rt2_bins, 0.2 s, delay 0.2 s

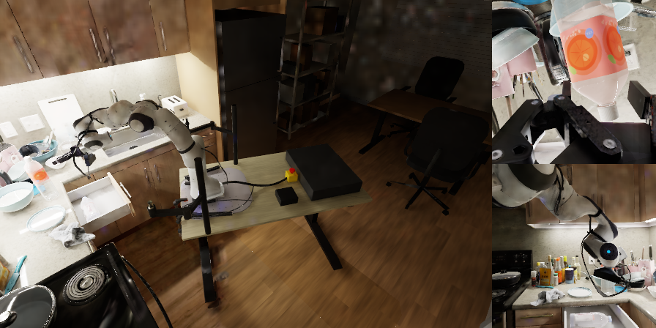R 808 -205 240, 94 10 -32, -2 97 25, 61. Camera 6 1241 1117, -20 -78 -60, -97 25 0

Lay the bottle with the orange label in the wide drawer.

0 136 131 140 117 115 135 71
